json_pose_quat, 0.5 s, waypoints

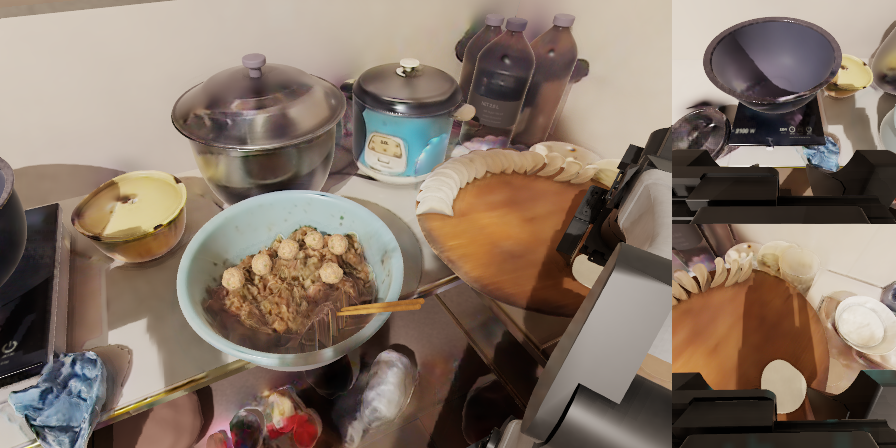R 152 -581 148, 28 -56 -78, -90 -44 0, 74. L 329 300 214, 72 0 -69, 0 -100 -1, 73. Camera -43 -72 596, 68 -31 -67, -42 -91 0
{"right": {"position": [0.152, -0.581, 0.148], "rotation": [0.175, 0.801, -0.498, 0.283], "gripper": 0.074}, "left": {"position": [0.329, 0.300, 0.214], "rotation": [0.003, -0.919, 0.004, -0.394], "gripper": 0.073}}

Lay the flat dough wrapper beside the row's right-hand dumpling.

{"right": {"rotation": [0.171, 0.801, -0.499, 0.283], "gripper": 0.067}, "left": {"position": [0.329, 0.301, 0.214], "rotation": [0.003, -0.919, 0.004, -0.393]}}
